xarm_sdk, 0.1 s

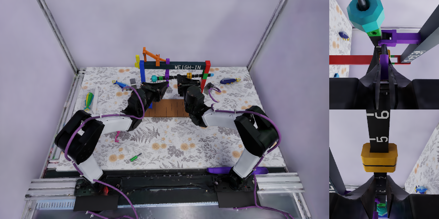R 442 -70 243, 100 -1 -1, -1 -10 -99, 16. L 396 5 247, 89 -46 1, -1 1 100, 12. Camera -199 42 899, 57 -4 -82, -3 -100 2
right.set_servo_cartesian([442.4, -69.7, 243.0, -90.6, -6.0, -90.6])
right.set_gripper_position(155)
left.set_servo_cartesian([395.7, 5.1, 246.9, 89.5, 0.3, 62.4])
left.set_gripper_position(120)

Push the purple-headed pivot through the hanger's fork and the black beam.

right.set_gripper_position(0)
left.set_servo_cartesian([400.9, 6.2, 246.9, 89.7, 0.4, 61.8])
left.set_gripper_position(0)
